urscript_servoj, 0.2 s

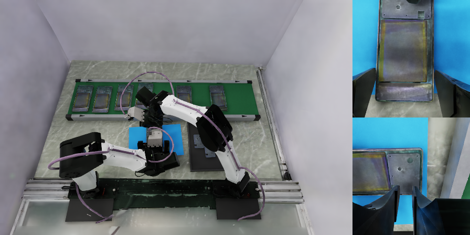R joints 51 126 103 -52 -11 -39, 284 54 46, 0 31 -95, 100 2 1, 19. L joints -76 97 45 -23 -54 -71, 178 53 24, 81 5 -58, 5 -100 -2, 80. Camera -181 -15 962, 49 -3 -87, -1 -100 3
servoj([0.8827, 2.2032, 1.7924, -0.9103, -0.1932, -0.6855]) # right
rq_move(199) # right
servoj([-1.3342, 1.6965, 0.7793, -0.4090, -0.9455, -1.2377]) # left
rq_move(18) # left

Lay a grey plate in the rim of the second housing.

servoj([0.8889, 2.1996, 1.7956, -0.9216, -0.1874, -0.6802]) # right
rq_move(255) # right
rq_move(72) # left
